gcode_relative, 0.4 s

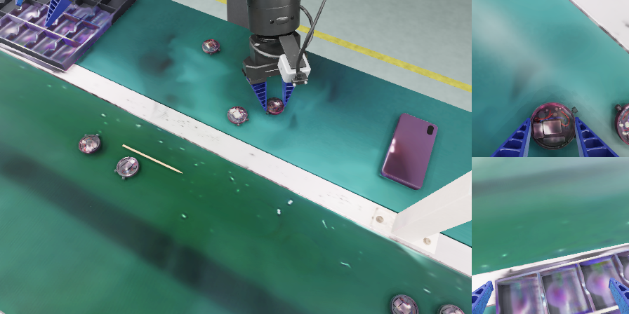R 439 -218 99, 81 13 -57, 15 -99 -1, 103. L 180 263 21, 19 38 -91, 89 -45 0, 41. Camera 500 492 535, -31 -33 -89, -74 67 1

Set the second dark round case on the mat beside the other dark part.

T2 G91 G1 X-2.0 Y-3.0 Z-5.5 A0.0 B0.0 C0.0 S28.4
